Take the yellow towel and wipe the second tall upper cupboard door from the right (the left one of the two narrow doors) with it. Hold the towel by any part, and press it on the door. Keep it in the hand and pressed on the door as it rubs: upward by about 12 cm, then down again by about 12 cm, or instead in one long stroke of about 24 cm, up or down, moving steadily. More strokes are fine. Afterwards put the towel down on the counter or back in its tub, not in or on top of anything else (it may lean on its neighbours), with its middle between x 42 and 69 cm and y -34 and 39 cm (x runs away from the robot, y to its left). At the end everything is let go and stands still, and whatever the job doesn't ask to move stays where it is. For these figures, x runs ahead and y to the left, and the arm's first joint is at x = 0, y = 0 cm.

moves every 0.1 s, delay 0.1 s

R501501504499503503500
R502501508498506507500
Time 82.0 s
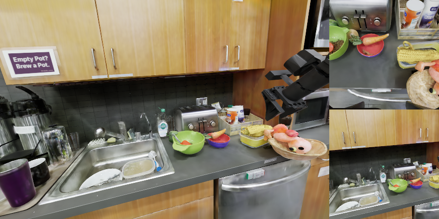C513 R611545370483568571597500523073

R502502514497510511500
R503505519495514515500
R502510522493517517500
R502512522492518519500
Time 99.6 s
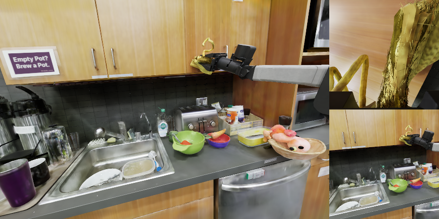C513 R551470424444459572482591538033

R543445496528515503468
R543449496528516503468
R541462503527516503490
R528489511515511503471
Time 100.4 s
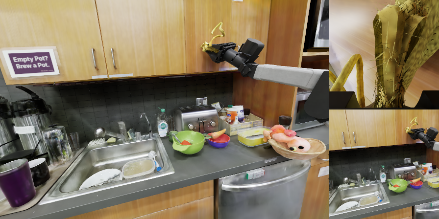C513 R562458425455439565486576563030

R498554528
R498556525499499501490
R497565528497499500490
R497563528495499500490
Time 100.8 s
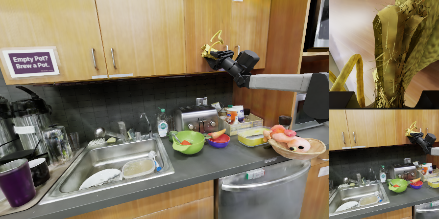C513 R561465426457433560486571569030

R497571530494499499490
R497564531491499498490
R496573532491499498490
R496566533489499498490
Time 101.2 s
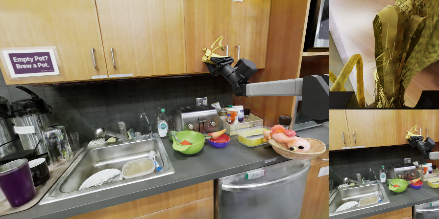C513 R561471426458427555485565575030

R496565533488499497490
R496573533487498497490
R496570533486498497490
R496565533486498497490
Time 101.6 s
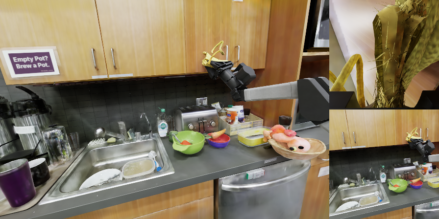C513 R561477426459425551484561577030

R496573534485498497490
R496570535484498496490
R495567535483498496490
R495565536483498496490
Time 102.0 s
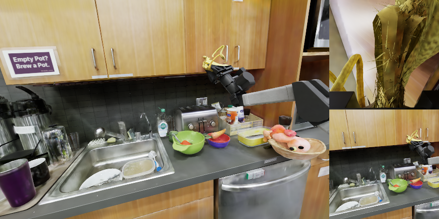C513 R561481425460422549483558580030

R495562536482498496490
R495561537481498495490
R496574532480498495490
R496572532480498495490
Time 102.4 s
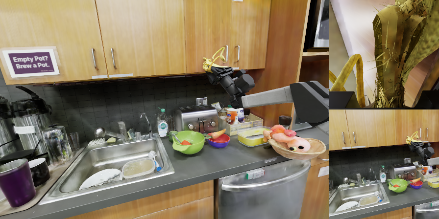C513 R561483425460422548483557580030

R496566532480498495490
R498561524482499496490
R499561521482499497490
R499565508479499497490
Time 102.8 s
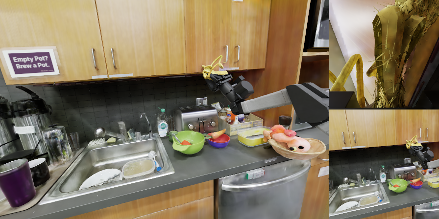C513 R560496428458427554485564575030

R503548488481499498490
R507529474484500500490
R507502458489500502490
R506485450492500504490
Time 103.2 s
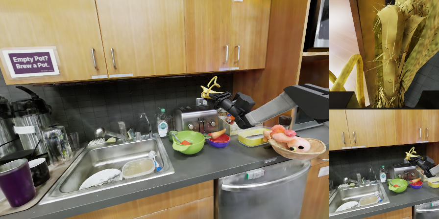C513 R560521430454447571492583556030

R506486451492501504490
R506496456489501503490
R506508463486502502490
R506515470484502501490
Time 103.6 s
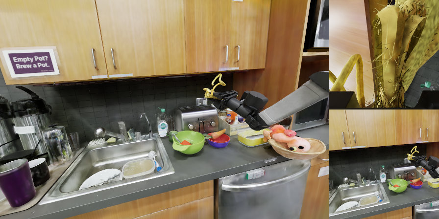C513 R560520413454455577492588547030

R505515479486502501490
R504513483487501501490
R505512486489501500490
R504512486489501500490
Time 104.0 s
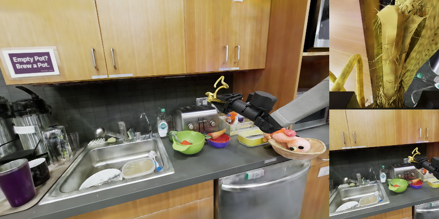C513 R561524405455465582494593537030

R504509487491501501490
R503508488492501501490
R503508489492500501490
R504508490492500501490
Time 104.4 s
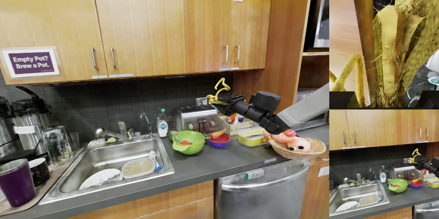C513 R561526401455470584496595531030

R504507490493500501490
R504507490493500502490
R503505492494500502490
R503504494495500502490
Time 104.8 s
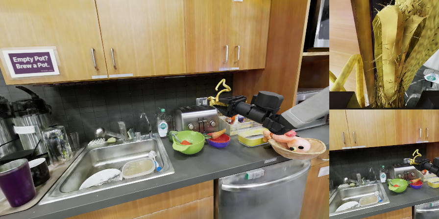C513 R561528399456474586497596527030

R503503496496500502490
R503502496497500502490
R503502496497500502490
R503502496497500502490
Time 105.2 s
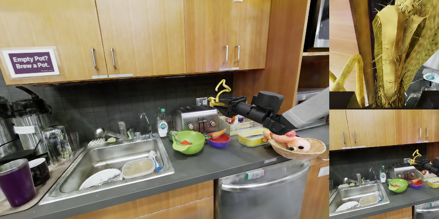C513 R561528399456475586497596526030

R502502497497500502490
R502500498
hold
hold
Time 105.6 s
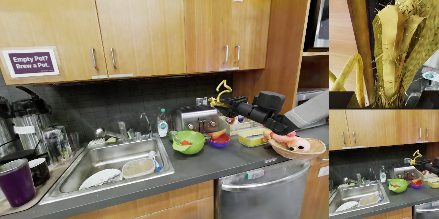C513 R562528398456476587495597524030

hold
hold
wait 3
R497514496497498499490
R494527491494497498490
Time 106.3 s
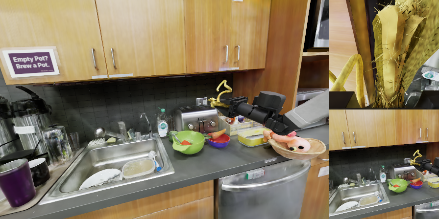C513 R562529398456477587495597523030

R492539487491496498490
R489541485491496498490
R490538487492496498490
R491539489493497498490
